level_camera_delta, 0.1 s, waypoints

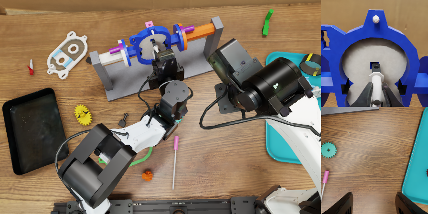R 163 609 238, 8 94 34, 98 -14 15, 44. L -24 685 399, -29 3 96, 96 -2 29, 10. Camera 908, -2 94 33, 100 2 0

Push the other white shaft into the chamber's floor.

R500500500500499500501 L498504500500499501490
